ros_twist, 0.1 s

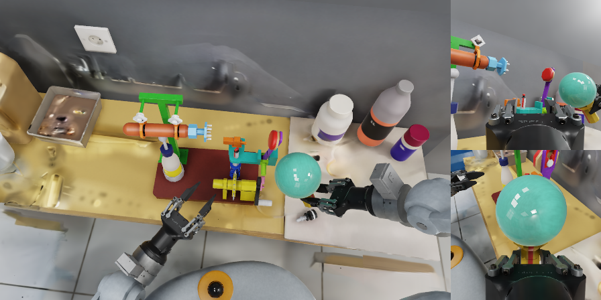R 337 -270 162, 46 53 -71, 70 -71 -8, 32. L 391 -25 192, 59 -79 20, -81 -58 8, 50. Camera 84 -4 991, 45 -10 -89, -23 -97 0

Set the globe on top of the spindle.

right_twist: {linear: {x: -0.032, y: 0.108, z: 0.072}, angular: {x: 0.26, y: -0.34, z: 0.10}}
right_gripper: {position: 0.000}
left_twist: {linear: {x: -0.081, y: -0.081, z: -0.030}, angular: {x: -0.01, y: 0.17, z: -0.31}}
left_gripper: {position: 0.049}
